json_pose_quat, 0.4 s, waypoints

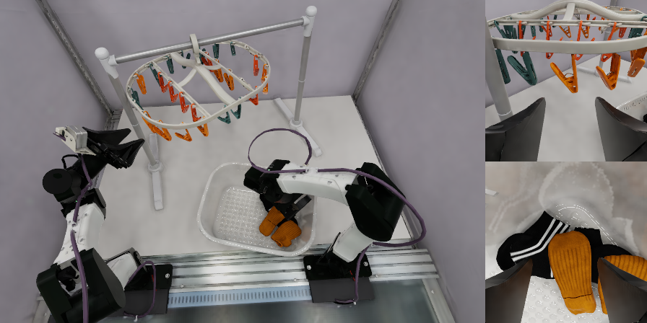R 204 -165 71, 35 -42 -84, -84 -54 -7, 70. L 297 269 343, 72 -65 25, -67 -74 2, 56. Camera -174 -26 881, 56 -1 -83, -5 -100 -3
{"right": {"position": [0.204, -0.165, 0.071], "rotation": [0.105, 0.837, -0.467, 0.265], "gripper": 0.070}, "left": {"position": [0.297, 0.269, 0.343], "rotation": [0.292, 0.575, -0.213, 0.734], "gripper": 0.056}}

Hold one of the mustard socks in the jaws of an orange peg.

{"right": {"position": [0.198, -0.179, 0.061], "rotation": [0.144, 0.836, -0.456, 0.270]}, "left": {"rotation": [0.291, 0.575, -0.212, 0.735]}}
